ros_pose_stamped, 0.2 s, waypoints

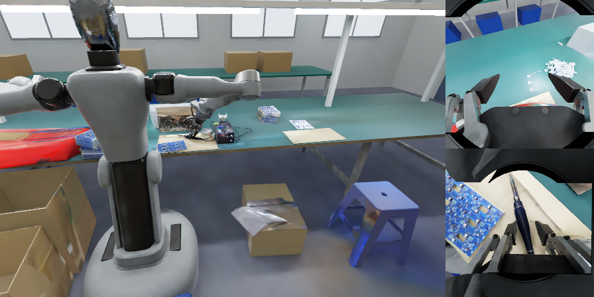R 336 -295 19, 33 35 -88, 72 -69 0, 40. L 540 465 207, 75 -28 -59, -36 -93 -2, 98. Camera -927 -322 635, 86 -12 -49, -14 -99 0
right_pose: {position: {x: 0.3363, y: -0.2952, z: 0.0186}, orientation: {x: -0.891, y: -0.379, z: -0.229, w: 0.100}}
right_gripper: {position: 0.0400}
left_pose: {position: {x: 0.5397, y: 0.4648, z: 0.2070}, orientation: {x: 0.876, y: -0.168, z: 0.446, w: 0.077}}
left_gripper: {position: 0.0984}

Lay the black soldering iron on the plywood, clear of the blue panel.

right_pose: {position: {x: 0.3336, y: -0.2987, z: 0.0356}, orientation: {x: -0.891, y: -0.374, z: -0.236, w: 0.100}}
right_gripper: {position: 0.0402}
